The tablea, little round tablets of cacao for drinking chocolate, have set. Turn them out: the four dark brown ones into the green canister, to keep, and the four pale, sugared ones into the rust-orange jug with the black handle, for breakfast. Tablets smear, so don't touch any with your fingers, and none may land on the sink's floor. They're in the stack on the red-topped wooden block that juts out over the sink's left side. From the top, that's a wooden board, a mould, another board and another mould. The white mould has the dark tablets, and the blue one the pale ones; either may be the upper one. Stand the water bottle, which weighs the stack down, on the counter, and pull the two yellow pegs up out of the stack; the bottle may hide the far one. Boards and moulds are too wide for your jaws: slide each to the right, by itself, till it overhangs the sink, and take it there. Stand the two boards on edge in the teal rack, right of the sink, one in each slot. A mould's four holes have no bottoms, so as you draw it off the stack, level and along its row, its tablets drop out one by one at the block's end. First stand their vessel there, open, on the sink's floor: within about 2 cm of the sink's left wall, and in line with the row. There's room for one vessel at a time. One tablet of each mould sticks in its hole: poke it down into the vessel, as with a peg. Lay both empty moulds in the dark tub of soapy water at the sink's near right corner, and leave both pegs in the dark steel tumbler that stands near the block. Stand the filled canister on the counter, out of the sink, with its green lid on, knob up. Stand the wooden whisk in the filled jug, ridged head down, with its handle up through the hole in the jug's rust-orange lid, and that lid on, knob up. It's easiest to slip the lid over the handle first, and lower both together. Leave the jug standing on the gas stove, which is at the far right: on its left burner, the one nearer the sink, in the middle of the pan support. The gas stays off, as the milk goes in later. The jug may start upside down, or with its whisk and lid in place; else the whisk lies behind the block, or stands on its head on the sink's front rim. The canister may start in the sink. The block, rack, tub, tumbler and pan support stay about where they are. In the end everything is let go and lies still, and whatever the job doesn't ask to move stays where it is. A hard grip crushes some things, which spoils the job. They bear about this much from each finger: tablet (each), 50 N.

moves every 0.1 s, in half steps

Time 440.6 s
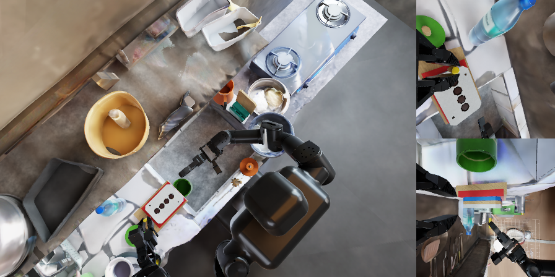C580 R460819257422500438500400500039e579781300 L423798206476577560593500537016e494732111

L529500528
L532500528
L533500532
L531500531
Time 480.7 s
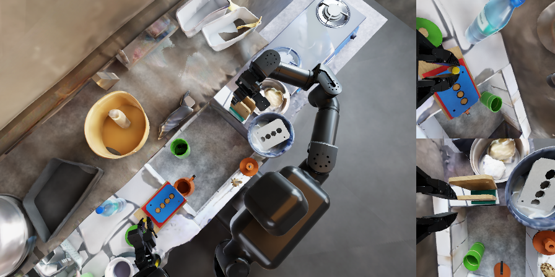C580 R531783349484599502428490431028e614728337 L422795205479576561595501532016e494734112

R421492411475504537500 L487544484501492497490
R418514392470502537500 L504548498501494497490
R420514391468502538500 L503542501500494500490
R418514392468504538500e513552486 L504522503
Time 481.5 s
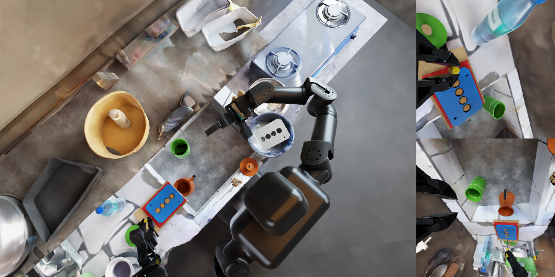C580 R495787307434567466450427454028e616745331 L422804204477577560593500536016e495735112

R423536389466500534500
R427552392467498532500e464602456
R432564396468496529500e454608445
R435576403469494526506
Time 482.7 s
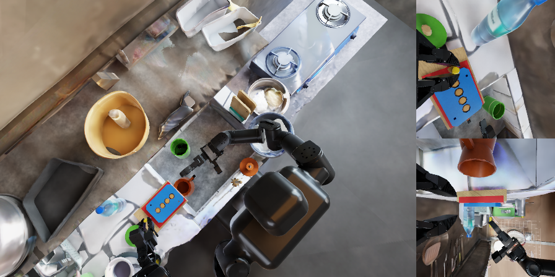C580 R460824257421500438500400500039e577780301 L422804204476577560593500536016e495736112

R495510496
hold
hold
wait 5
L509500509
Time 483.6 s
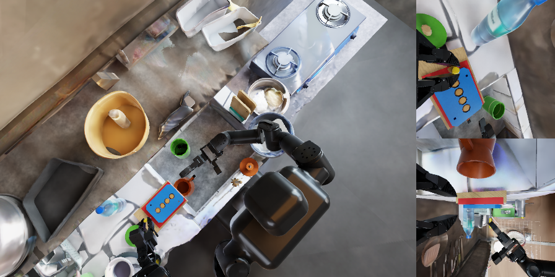C580 R460825257421500438500400500039e576780301 L422803205476576560593500536016e495736112

L516500516
L524502523
L528502526
L532502530
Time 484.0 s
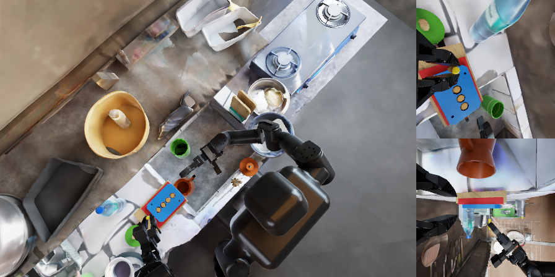C580 R460825257421500438500400500039e576780301 L426803208475576559593501537016e494736112

L534502534
L534502534
L534500534
L532500528
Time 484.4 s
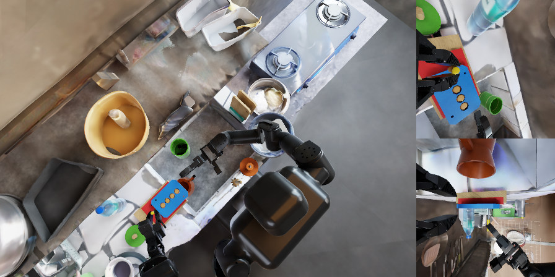C580 R460825257421500438500400500039e576780301 L431803214475576560593501537016e493737113

L529502528
L519502517
L512502509
L506502503
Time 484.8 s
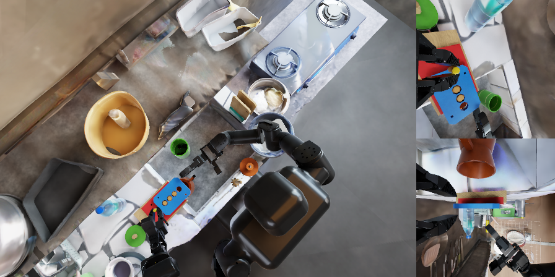C580 R460825257421500438500400500039e576780301 L433803216475576560593501537016e493738113

L506502503
L506502503
L506502503
L506502503
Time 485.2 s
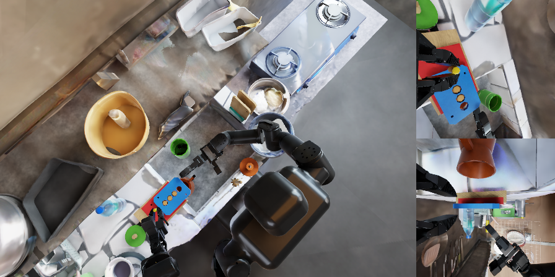C580 R460825257421500438500400500039e576780301 L433803217476576560593501537016e492738113

L505502502
hold
hold
hold
R489500483 L497482495500502500490
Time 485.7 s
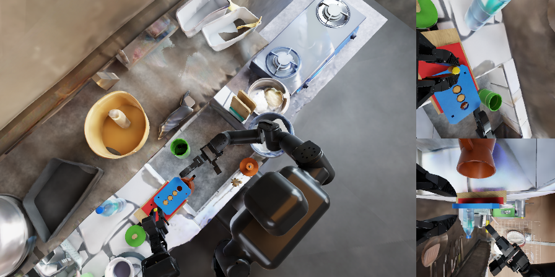C580 R460825257421500438500400500039e575780300 L434803217477577560593500536016e492738113

R480500468 L493466492500504500490
R473498455 L511460517501526502490
R474502457 L533468539501546502490
R486502474500500500461 L550482554499556503490
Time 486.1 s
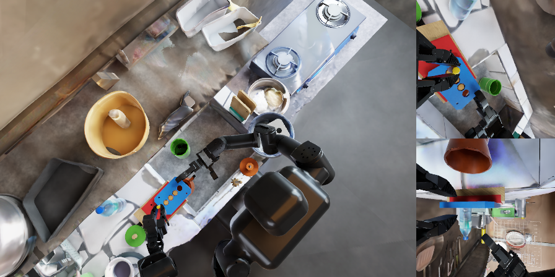C580 R455824250421500438500400500035e572781297 L440797222493576564599499512016e488734114

R497502490500500500461 L552496558499556503490
R501504502500500500471 L539502542498542501490
R502504499500500500489 L523504526498526501490
R502502499500500500489 L506502511498510501490
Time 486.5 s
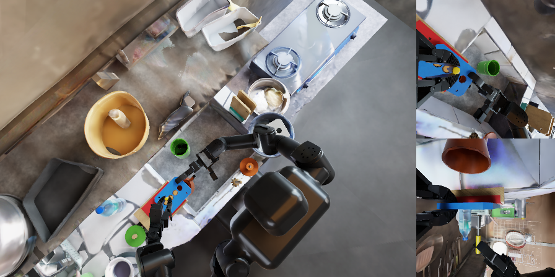C580 R455825249421500438500400500012e571781296 L448796231510576564599500485016e479730118

R502500499500500500489e498494508
Re498494508 L492502498
L492500498
L492500498
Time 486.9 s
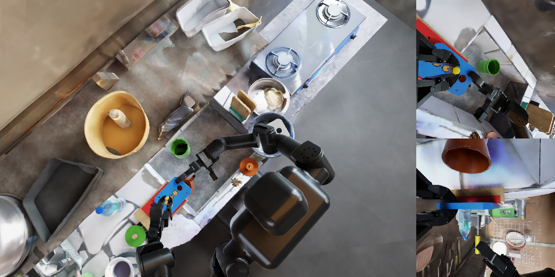C580 R454825249421500438500400500012e571780297 L448796231510577563599499485016e479730119

L495500498
L496500500
hold
hold
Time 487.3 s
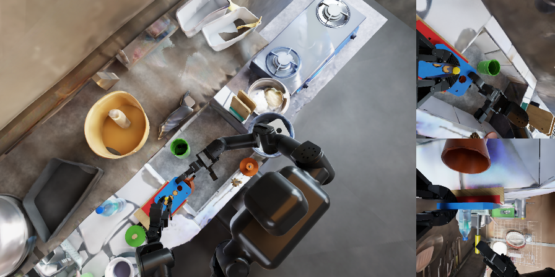C580 R455825249421500438500400500012e571780297 L448796231510577563599500485016e479730119

hold
hold
R507500508
R514500517
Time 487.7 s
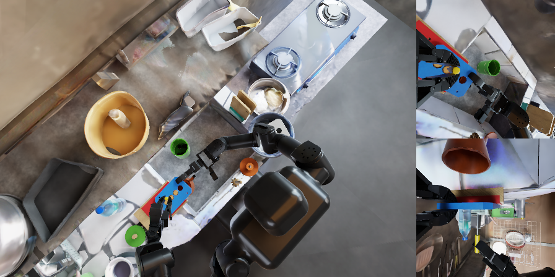C580 R456825250422500438500400500012e572780298 L448796231510577563599500485016e479730119

R518498524500498500490
R519498526
R517498527500498500490
R516498525
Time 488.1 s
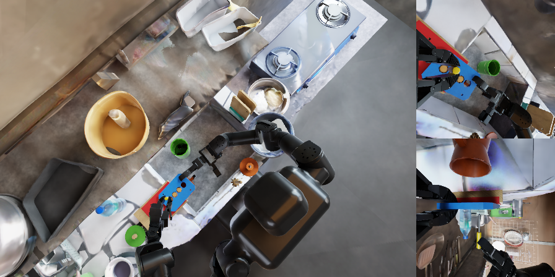C580 R460825254423500436500400500012e574780301 L448796231510577563599500485016e479730119

R507498517
R500498509
R498498505
R498498505
R497498504
R497498504
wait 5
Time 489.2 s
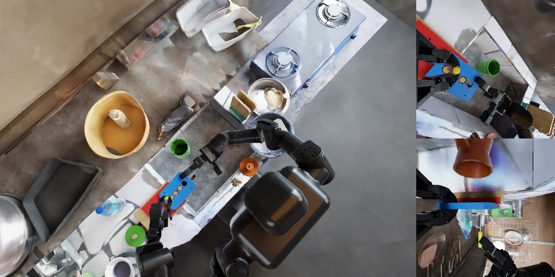C580 R460825256423500437500400500012e575779302 L448796231510577563599500485016e478730119

L512500509500504500490
L522502520
L544504542500510500490
L561504558500514500490
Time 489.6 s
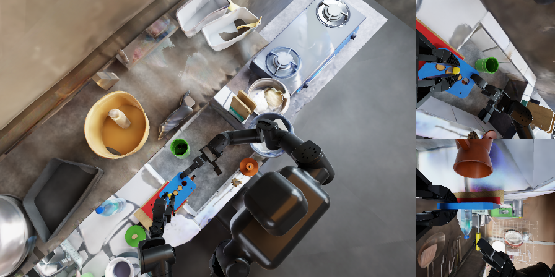C580 R460825256423500437500400500012e575779302 L453797237512577563598500481016e474729121

L556508552502512499490
L544516538500508500490
L524524519
L513528507
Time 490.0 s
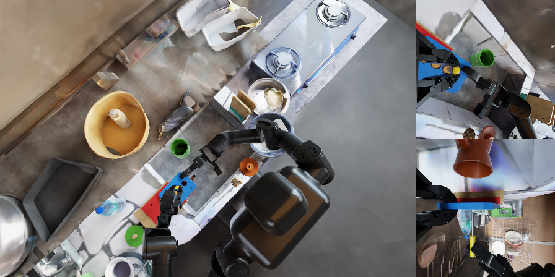C580 R460825256423500437500400500012e575779302 L460800243514576563597501477016e467727127

L504532498
L503530496
L503504496
L504480498
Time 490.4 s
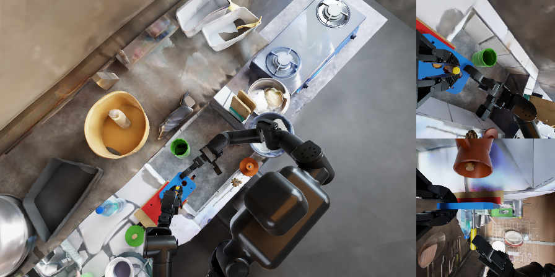C580 R460825256423500437500400500012e575779302 L460803243515577562597500477016e468727127

L489458488502498499490
L472452474502496499490
L450470454501490502490
L441488446501488502490
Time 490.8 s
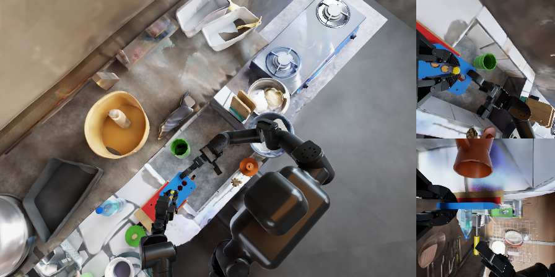C580 R460825256423500437500400500012e575779302 L453796236512577563598500481016e474729122

L453502453500490500490
L468502467500494500490
L489500483
L494500494
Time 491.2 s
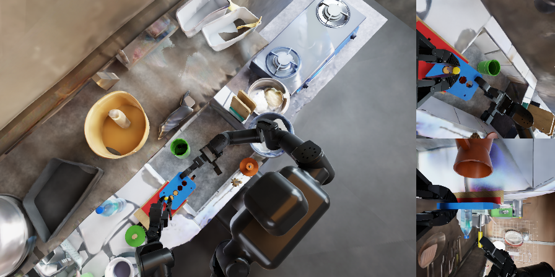C580 R460825256423500437500400500012e575779302 L448796231510577563599500485016e478730119

hold
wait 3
R508500507
R515500515500498500490
R518500520
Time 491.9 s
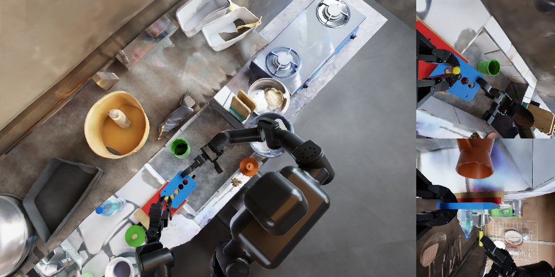C580 R462825258423500436500400500012e576779303 L448796231510577563599500484016e478730119

R518500520500496500490
R520500521
R520502521
R521504518502496499490
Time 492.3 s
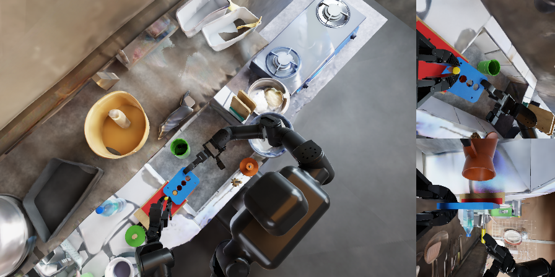C580 R465825262423500436500400500012e578778305 L448796231510577563599500484016e478730119

R520502516
R520502519
R522504520500496500490
R520500516
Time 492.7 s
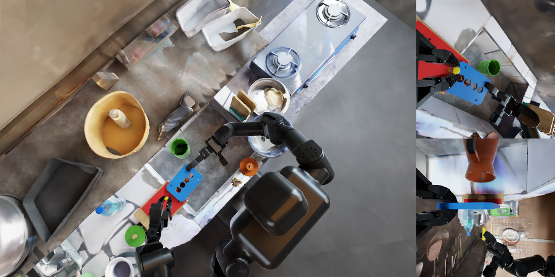C580 R469824267425500434501400500012e579776308 L448796231510577563599500484016e478730119

R517502518
R512504509
R506502499
R504502495
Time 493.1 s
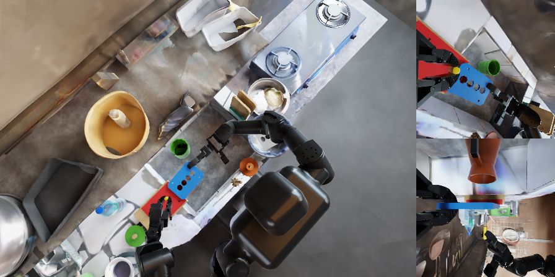C580 R471825269425500434501400500012e580776309 L448796231510577563599500484016e478730119

R504502495
R503502496
R503502496
hold
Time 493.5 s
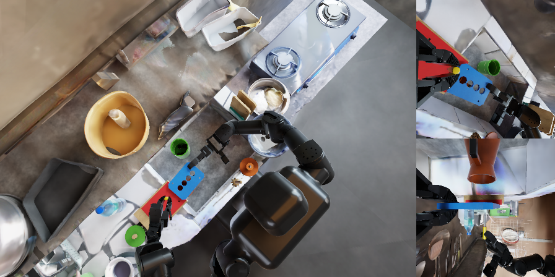C580 R471825269425500434500400500012e580775309 L448796231510577563599500484016e479730118

hold
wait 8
R498482496504498495490 L497494481502498499490
R497462495509498491490 L492486461502496499490
R500420496518500483490 L483472427503490501490
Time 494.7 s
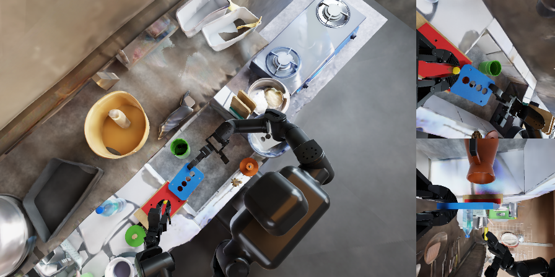C580 R471821268426510433493400494012e585774313 L447795224509576564599499486016e485731115

R501388497524502478490 L478460402503490501490
R533368507519506485490 L473454380503486501490
R566374516517510489490 L469452373501486502490
R591394528515514490490 L466452368501484502490
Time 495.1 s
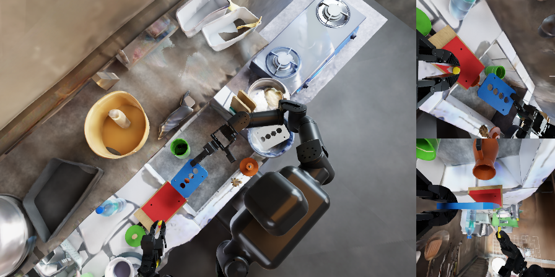C580 R479798272425529441478404480012e604766321 L442785201504575566600499494016e506732108

R594396526513512491490e622450518 L466450368504484503490e586508491
R603414535512512489490e621434513 L466464363501482502490e573510496
R609426545510512490490 L462474364499482503490
R618452556512512489490 L466500371496484502490
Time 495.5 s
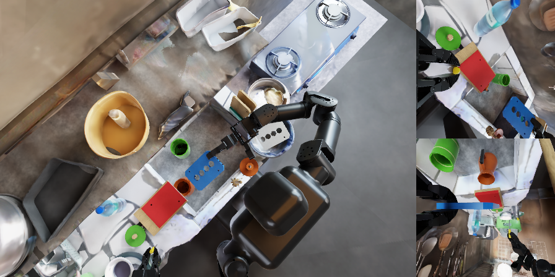C580 R500782280423539451469408475012e628748325 L436779173497575566600500505016e520732107

R619466558510510490490 L468524376496484500490
R621478562509508488490 L484562429496490497490
R620484564508508486490 L495590473499494498490
R622488565508508486490 L501600502e498544508
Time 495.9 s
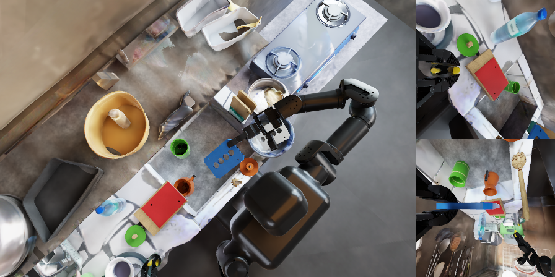C580 R524776294423547458461412473012e646713321 L433793160493577563599500511016e522735108

R623488567508510486490e517302436 L501598502e494548510
R623490567508510486490e504332425 L498576505
R625492566509508484490 L499558503
R624490569507510484490 L497530504500500500515
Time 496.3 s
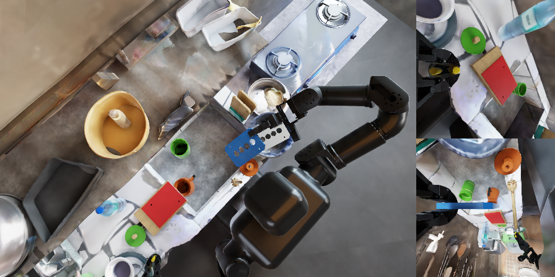C580 R549773306425556465452417470012e648682307 L433807160493577564599500511016e521741109

R621486575509512488490 L497510504500500500515
R622500572508512489490 L496498502501500502513
R621512571508510489490 L496498502501500502506
R606554556505508493490
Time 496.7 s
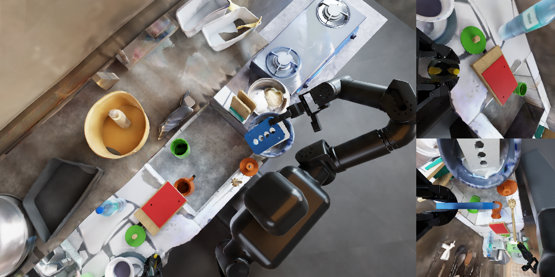C580 R574775320427563472445423469012e650675298 L433807160493576564599500511029e521741109

R591588546504506495490
R566600525
R549596519
R528584510
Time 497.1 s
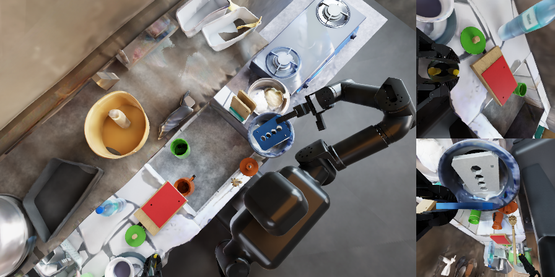C580 R586793325428564474444423469012e652684304 L433807160493576564599500511029e521742109

R516574505
R507558501
R506550499
R504528500499500498517e492514518
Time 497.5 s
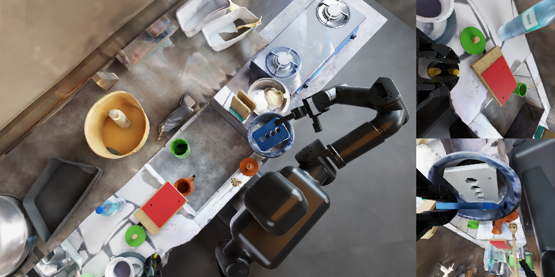C580 R587804325427564474444423469012e653692309 L433807160493576564599500511029e521742109

R504512500499500498517e492502511
R504502503500500500515
R504502503500500500506
R504502503
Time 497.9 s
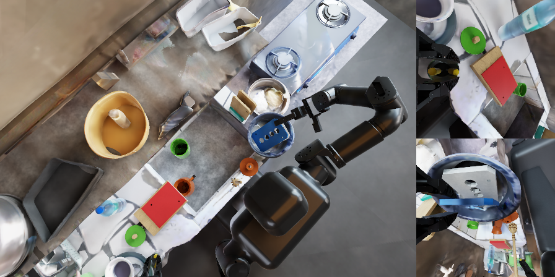C580 R587804325427563474444423470028e652692310 L433807160493576564599500511029e521741109

hold
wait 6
R514488504 L500488500
R528476510 L500476500
R538442516 L501454502
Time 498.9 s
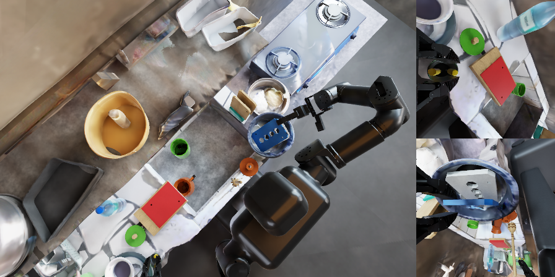C580 R591801326427563473444423470028e651689308 L433804161493576564599500511029e521741109

R541414516 L503442501
R493398504499504498500 L502448499
R443396488494506497500 L501462497
R395438471484508495500e465460503 L502482499
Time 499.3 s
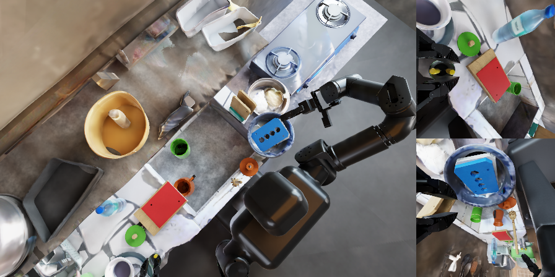C580 R586782327427564474441423476028e649678303 L432795160492576564599500511029e522738109

R375486468477512495500e462494539 L502494499
R369512456469512494500 L504500500
R369516460468514492500 L504500500
R367516461471514493500
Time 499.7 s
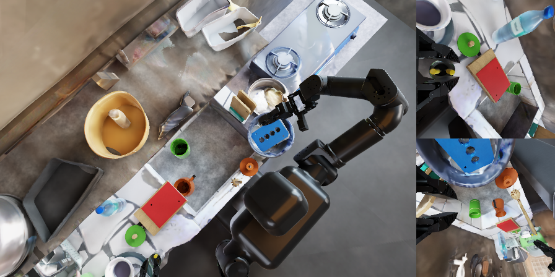C580 R559783320428562470435424499028e642682313 L432795160492576564599501511029e522738108

R367516461471514493500
R369520456470514491500
R370524455470516491500
R377534447469516490500
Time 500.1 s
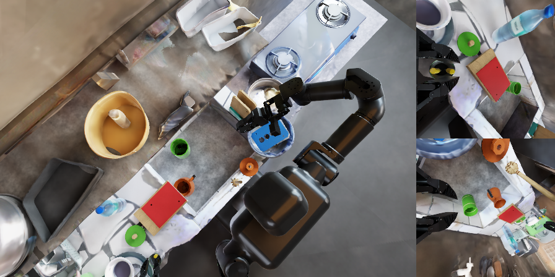C580 R535788314428561467431430520028e640697323 L433795160493576564599500511029e522738108

R400536447475512488500
R429520462480512493500
R416526459475520488500
R399546441472520481500e430690463
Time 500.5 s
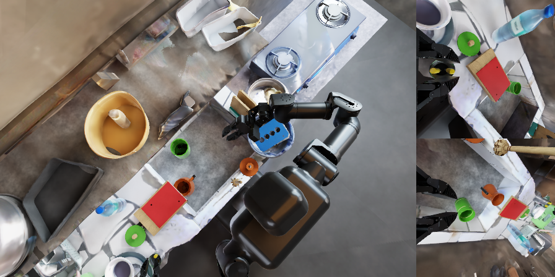C580 R519797306431564465427443539028e645744318 L433795160493576564599500511029e522738108

R399560416470516478500
R409570418472516474500
R418578417473514471500
R421584418473514471500
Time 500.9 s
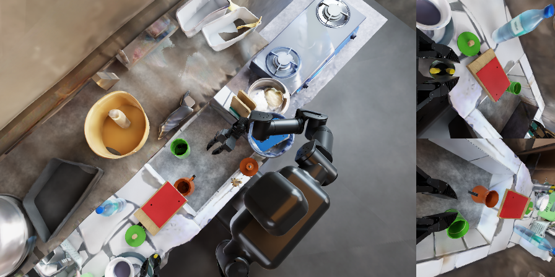C580 R498814288440569459425471560028e621773310 L433795160493576564599500511029e522738108

R430594422475514475500
R440602424479512478500e413560441
R455614431483510482507e431550437
R464618431485506485507
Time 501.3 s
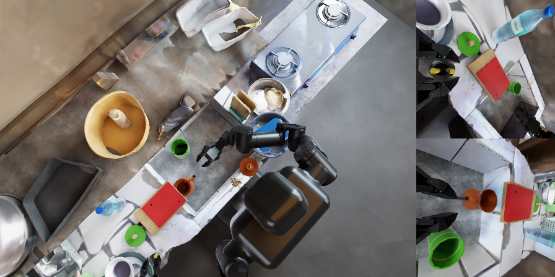C580 R486835274446570454428490569031e604785299 L433795160493576564599500511029e522738108

R476622440488504486509
R480614443490504490506
R488584461493504492505
R494558472496502493500
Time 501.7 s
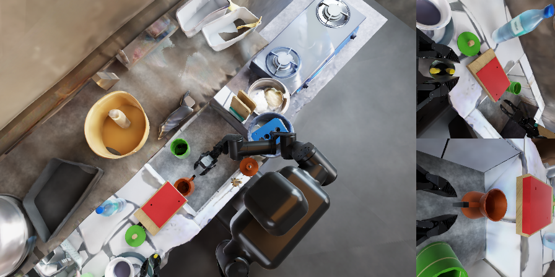C580 R482855265449571451430499571038e596789291 L433795160493576564599500511029e522738108

R497526486
R500508496
hold
hold
R489510492502498499500
